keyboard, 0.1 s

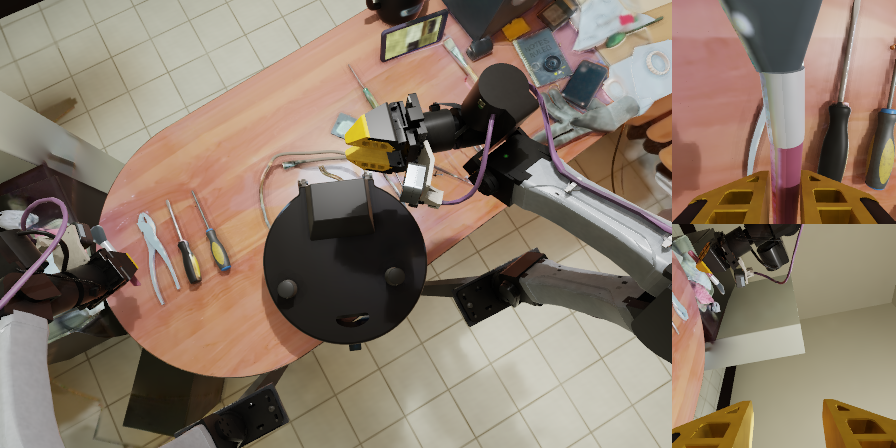R 25 465 192, -98 0 -19, -4 -98 17, 31. L -389 664 39, 7 95 30, 80 -24 55, 11. Camera 775, 0 98 18, 100 0 0

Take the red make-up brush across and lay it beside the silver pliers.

R> d3 r1 w1 e1 L> a8 f10 k2 e2 j1 x11
